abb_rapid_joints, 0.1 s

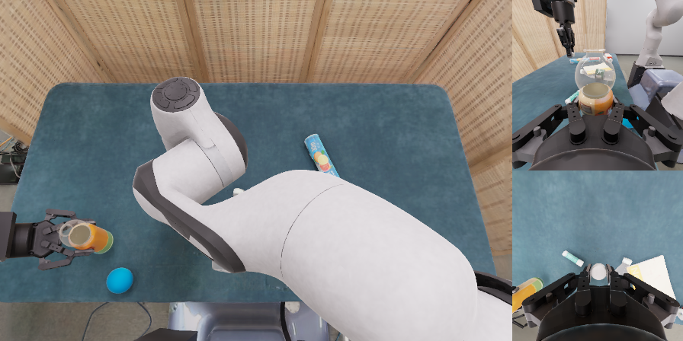R joints 11 22 28 -110 -8 133 -13, 494 150 176, 0 10 -100, 18 -98 -10, 29. L joints 36 17 17 -136 -47 90 118, 322 391 142, 18 -90 -39, -98 -19 -1, 56. Camera 251 -15 857, 35 2 -93, 8 -100 0
T_ROB_R: MoveAbsJ [11.4,22.3,28.2,-109.8,-7.8,132.7,-12.9], vmax, fine, tool0;
T_ROB_R: g_MoveTo 28.5;
T_ROB_L: MoveAbsJ [35.9,17.0,17.2,-135.5,-46.6,90.1,117.9], vmax, fine, tool0;
T_ROB_L: g_MoveTo 56.0;

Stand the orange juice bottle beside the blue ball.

T_ROB_R: MoveAbsJ [17.5,29.0,23.3,-106.5,-13.8,134.9,0.4], vmax, fine, tool0;
T_ROB_R: g_MoveTo 0.1;
T_ROB_L: MoveAbsJ [38.2,24.8,17.2,-130.1,-45.2,86.8,121.2], vmax, fine, tool0;
T_ROB_L: g_MoveTo 16.5;
